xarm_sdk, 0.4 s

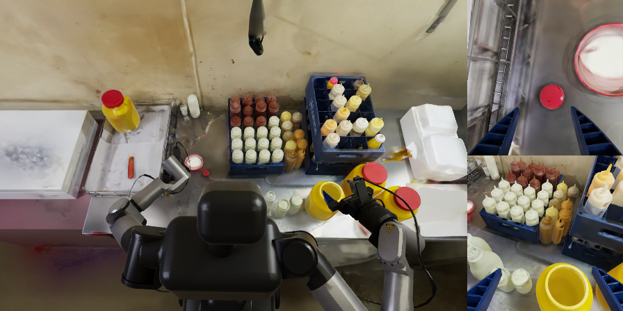R 243 -421 401, 76 29 -59, 38 -92 3, 102. L 457 265 74, 40 20 -90, 17 -97 -14, 57. Camera -106 -34 1343, 46 0 -89, 0 -100 0
right.set_servo_cartesian([243.5, -421.3, 401.2, 176.6, -54.0, 25.0])
right.set_gripper_position(850)
left.set_servo_cartesian([456.7, 264.6, 74.5, -170.8, -24.9, 6.0])
left.set_gripper_position(478)

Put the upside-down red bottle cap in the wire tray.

left.set_servo_cartesian([466.7, 266.7, 32.5, -171.0, -25.0, 6.1])
left.set_gripper_position(486)
